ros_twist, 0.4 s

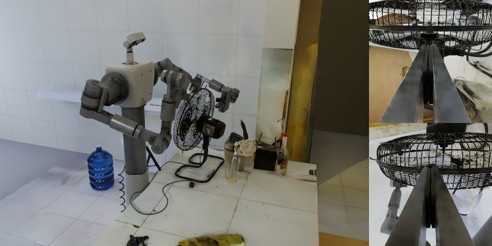R 351 -26 495, 4 81 -58, -27 -55 -79, 0. L 422 405 339, -20 -97 -11, -17 15 -97, 0. Camera 941 -1678 998, -32 88 -34, 94 34 0

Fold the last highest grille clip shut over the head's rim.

right_twist: {linear: {x: -0.033, y: -0.035, z: 0.035}, angular: {x: 0.00, y: 0.00, z: 0.00}}
right_gripper: {position: 0.000}
left_twist: {linear: {x: 0.011, y: 0.016, z: 0.005}, angular: {x: 0.01, y: 0.03, z: 0.00}}
left_gripper: {position: 0.000}
